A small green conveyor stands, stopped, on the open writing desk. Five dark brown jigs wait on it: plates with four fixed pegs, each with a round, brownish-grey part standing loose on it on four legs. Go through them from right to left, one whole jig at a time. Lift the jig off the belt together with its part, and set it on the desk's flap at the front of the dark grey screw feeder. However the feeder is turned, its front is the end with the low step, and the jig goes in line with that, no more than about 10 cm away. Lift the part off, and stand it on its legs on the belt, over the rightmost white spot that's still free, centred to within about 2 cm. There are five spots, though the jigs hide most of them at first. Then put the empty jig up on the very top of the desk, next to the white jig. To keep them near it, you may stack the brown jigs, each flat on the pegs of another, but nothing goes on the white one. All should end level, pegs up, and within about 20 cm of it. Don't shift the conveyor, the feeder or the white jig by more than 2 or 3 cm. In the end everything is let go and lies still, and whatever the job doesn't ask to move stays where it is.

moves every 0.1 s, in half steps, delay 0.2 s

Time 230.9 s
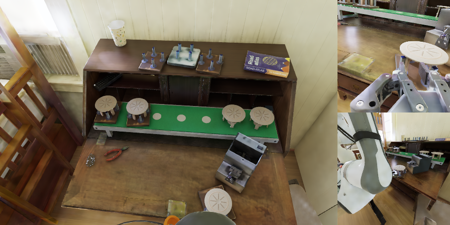C551 R532726301480517596597489522030e507601246

R482524471496504453509
R484522475494508452509
R487520477494510452506
R486520479492510453500
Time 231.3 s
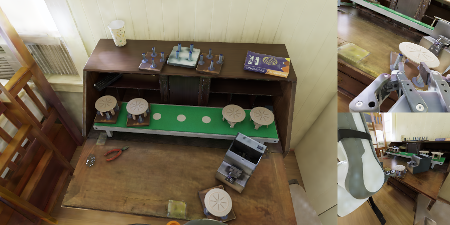C551 R532724297486516598592465519037e506600243

R485522480490510451500
R485522483489510453500
R483524486487510452500
R482524488486510453500
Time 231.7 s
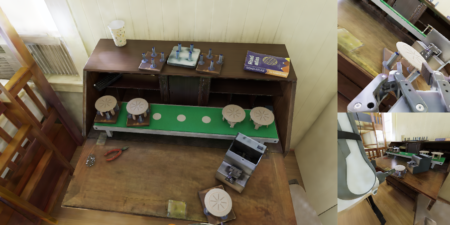C551 R533723296496514599580441512040e504598242

R482524491485510452500
R481524492483510454500
R479524494480508454500
R479524494480508454500
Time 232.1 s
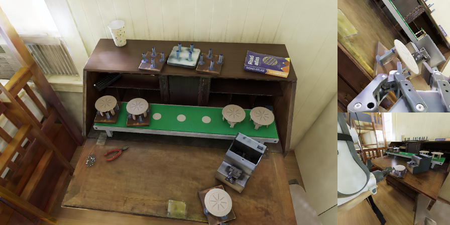C551 R533721296506512599562422506040e502597240

R480526497479508453500
R478526498479508453500
R479528501478506454500
R479530504479506455500
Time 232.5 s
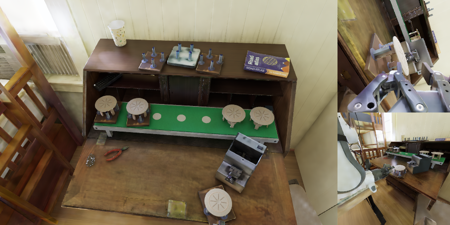C551 R533719297514510598538408504040e501595240

R481532505479506455500
R482534506476508456500
R482536501480506471500
R480534497483502486500
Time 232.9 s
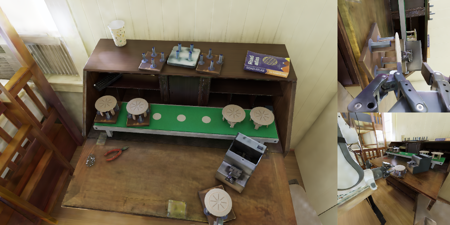C551 R534718299522508597513401506040e500594240

R478534493484500498500
R482534491486500504500
R482534491488500506500
R481534492487498507500
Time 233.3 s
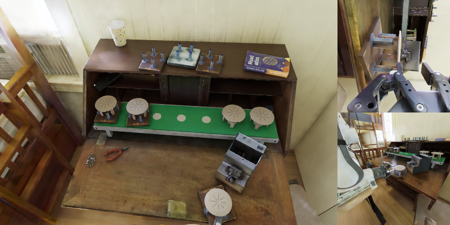C551 R533718300525508596501400508040e500594240

R481534492487498507500
R485528493488498506500
R491518495492498504500
R497510498
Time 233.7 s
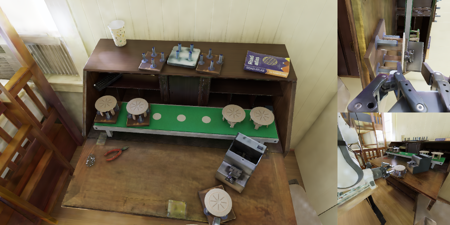C551 R532720299525511596503401511040e500594240

hold
hold
hold
hold
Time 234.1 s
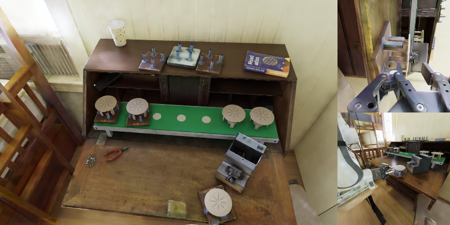C551 R531722298525514596504401514040e500594240

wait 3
R506504518
R512506527
R517508534
R519508533
R520508529
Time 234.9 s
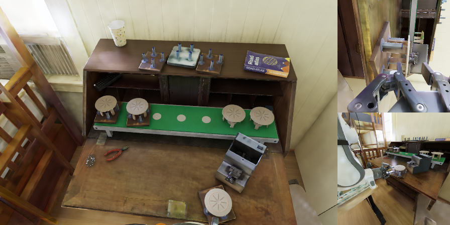C551 R531722301524514596503401514040e500594241

R520506523
R518506519
R518506519
R518506519
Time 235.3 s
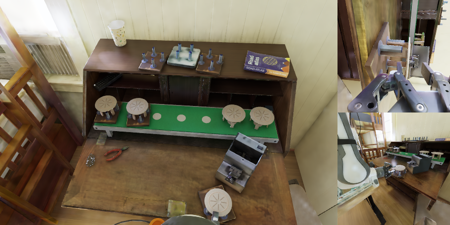C551 R532722305523514596502401514040e500594244

R516506518
R516506512
R515506507
R513506503
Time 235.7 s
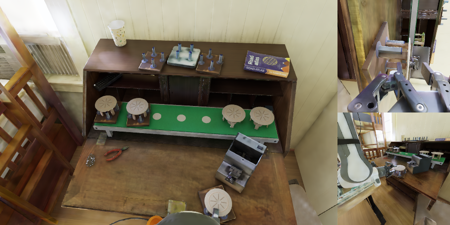C551 R533722308523514596502401514040e500594245

R514506501
R512506502
R507506501
R502508501
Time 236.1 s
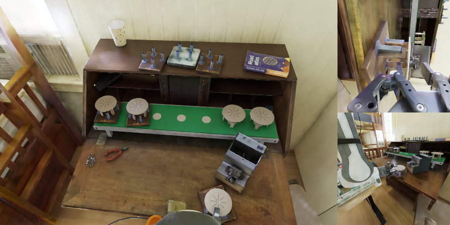C551 R534722308524514596503401514040e500594245

R499508502
R499508502
R500506500
hold
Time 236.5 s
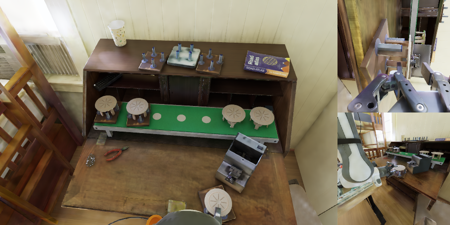C551 R534722308524514596504401514040e500595245

hold
hold
hold
hold
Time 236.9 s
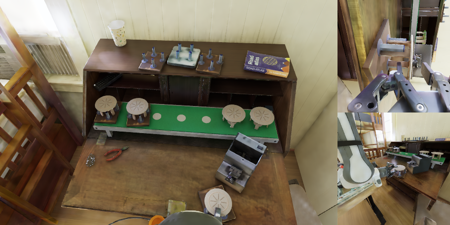C551 R535723308524515596504401514040e501595245

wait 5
R497496500500500497460
R497496500500500497460
R497496500501500498464
R497496500501500498474
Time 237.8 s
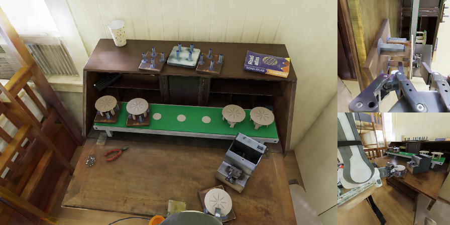C551 R535723308524515596504401514030e501595245

R497496500500500500484
R498496499500500500491
R498498499500500500492
R498498499500500500492
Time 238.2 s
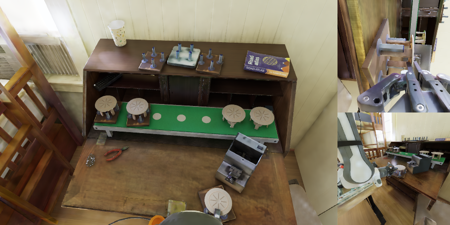C551 R535723309524514596503401514008e501595245

R498486499515500497492
R498474499532500492492
R498458496535500492492
R500452490533502493494
R505428491527502496495
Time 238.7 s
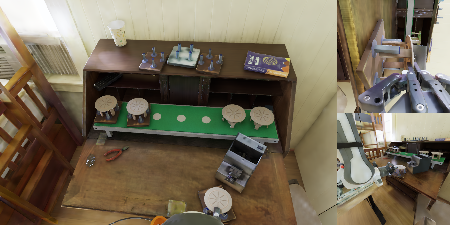C551 R534721310524508597501400508005e502596244

R506414492517500495495
R504428495510498497495
R501440498506498499495
R500452497
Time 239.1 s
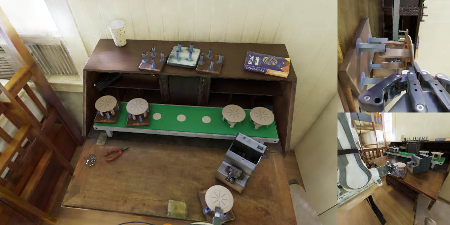C551 R534715309526497597499400498005e504598242

R500464497
R500472497505498504495
R500476497505498504495
R498480496
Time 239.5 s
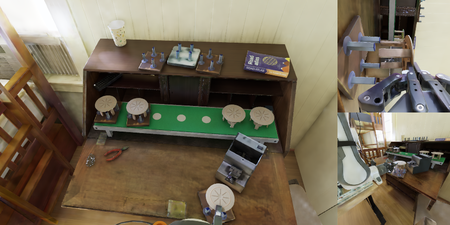C551 R535711309525497597497400497005e501595242

R498486496
R498492499
hold
hold
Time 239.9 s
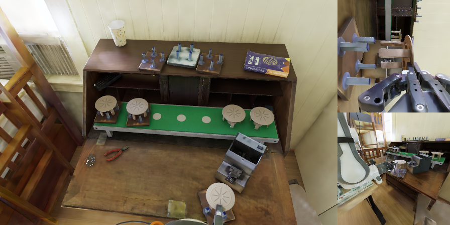C551 R535708308525495597499400496005e499594242

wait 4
R486486517503496500495
R473470537503490500495
R463462560503488500495
R458458576501486498495
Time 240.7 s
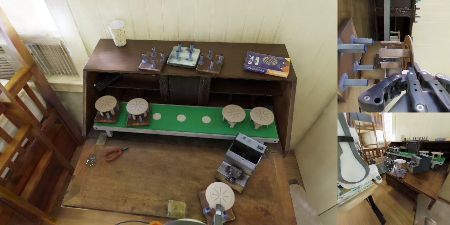C551 R534707309524494597499400495005e498593242

R462462587500488500495
R468466595498492499495
R476472598497494500495
R481478598494496501495
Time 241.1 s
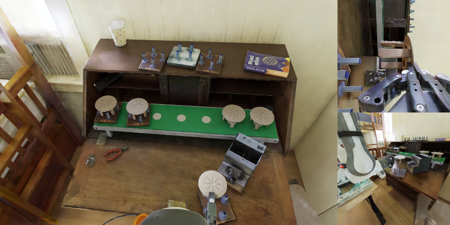C551 R528701319517491598499400491005e495590246

R487484597492498501495
R490488597492498501495
R494488597492500501495
R497488600492500501495
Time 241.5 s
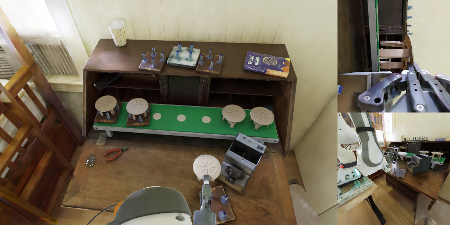C551 R525697334514490599499400490005e491588253

R502490601490502500495
R508490603490502500495
R514490605490504500495
R517490608492504501495
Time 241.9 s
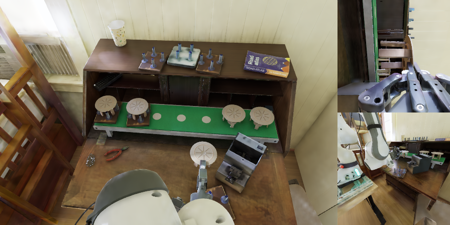C551 R523695347514492599499400492005e487586259

R518492609490504503495
R520492610490504503495
R521494611490506503495
R523494613490508503495
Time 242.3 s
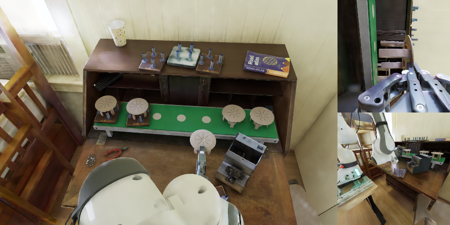C551 R524693361515495599499400495005e483585264

R523496613490508503495
R525500614492508504495
R527504614492510504495
R529510615491510505495
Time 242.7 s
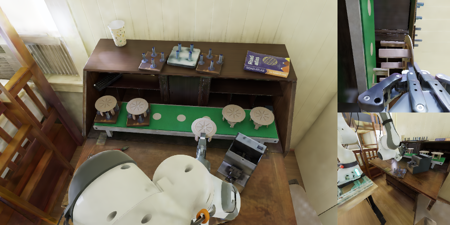C551 R526690375518498598498400498005e481585268

R532518617491512505495
R532522615489512507495
R525526591492510504495
R525536581490510503495
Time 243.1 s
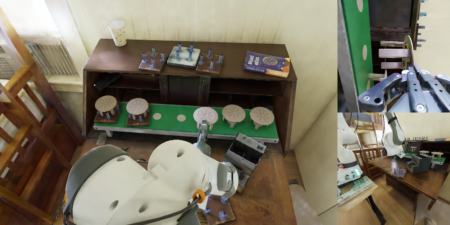C551 R529687389522501598499400501005e481586272

R524542573490510503495
R523546567489510501495
R517544562490508503495
R513548548492506501495
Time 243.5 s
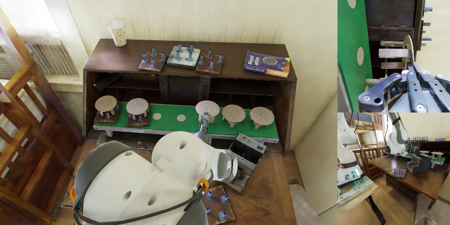C551 R532688398525504597501400504005e484588275

R507552536492506501495
R507554526494506501495e545536518
R505554522494504501495e544536515
R504546521494504501495
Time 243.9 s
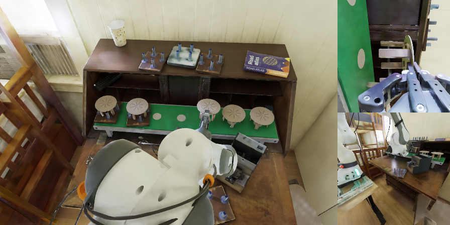C551 R533690402527506596502400505005e486591277

R506544518494504501495
R506542518496504499495
R505542517
R505538517
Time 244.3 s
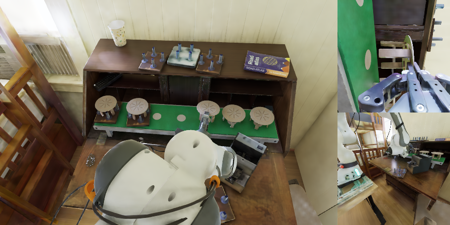C551 R533694403527506596502400506005e489593278

R505532517
R505528517
R505526517
R504524514
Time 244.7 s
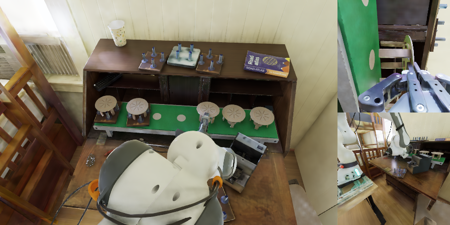C551 R533695403527507596502400507005e490594278

R504526514
R503524512
R501520511
R501512508
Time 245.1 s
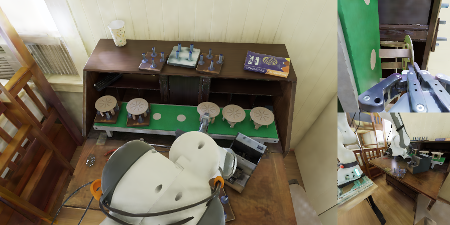C551 R533697403528507596502400507005e491595279

R499504504
hold
hold
hold
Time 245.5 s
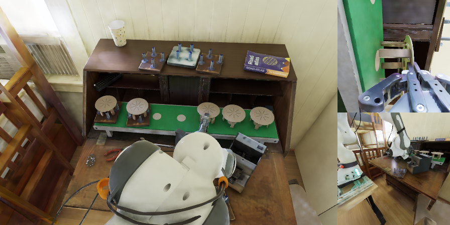C551 R534699405529507595502400507005e493597280

R497498498
R497498498
R497498498
R497498498
R497498498
R497498498
R497500498
R497500498
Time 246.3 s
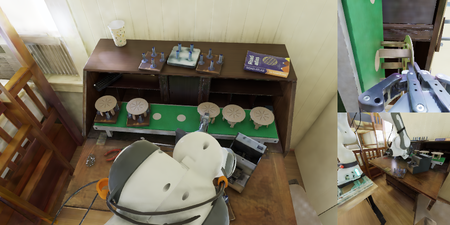C551 R534699405529508595502400508005e493597280

R498500496
R498500496
R498500496500500500531
R498498496499500502531
R498498496500500503529
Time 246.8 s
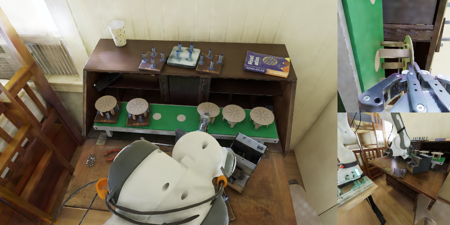C551 R534699405529508595502400508006e493596280

R501496496502500501519
R496496476502500501509
R491496457
R484494439
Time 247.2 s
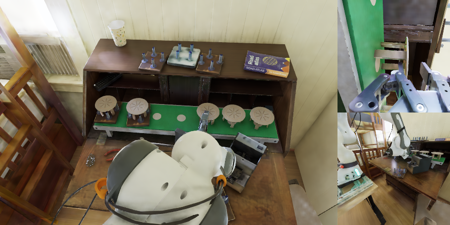C551 R533699405529509595502400508035e492596280

R482488427
R482482417496490489500e470460454
R480482410490482477500e460454450
R483478402485472468500
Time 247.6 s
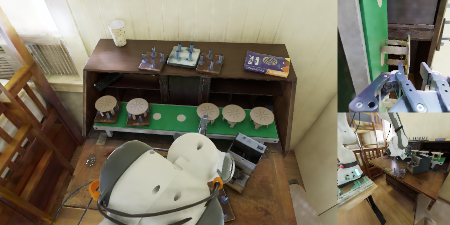C551 R531700398529511595502401511035e490593277

R484480401483468461500
R486484399482466458500
R486488402484466456500
R486494402485464455500
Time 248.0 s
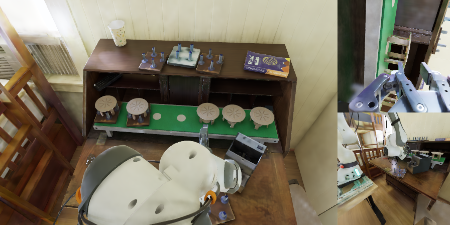C551 R530699384519516597487403518035e485587271

R486496405486464453500
R485496406489462453500
R487498408492460453500
R485498409493460454500
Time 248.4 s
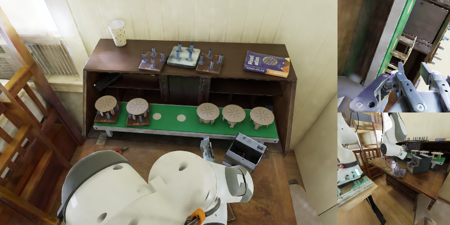C551 R531699370507524597464410525035e479583266

R487502410493460454500
R486504412495458455500
R487506413494458457500
R486508415494456457500
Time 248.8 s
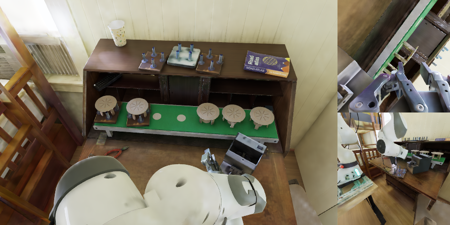C551 R531700355496531595441422523035e476581262

R487510416496456456500
R488510419496456456500
R491512419496456456500
R491516421495454458500
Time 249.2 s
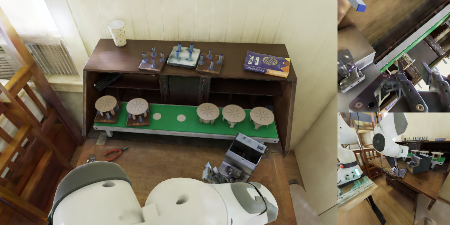C551 R531703342486539591423437515035e475580259

R493516423495452458500
R494518427497452459500
R499520428497452459500
R499524430497452459500
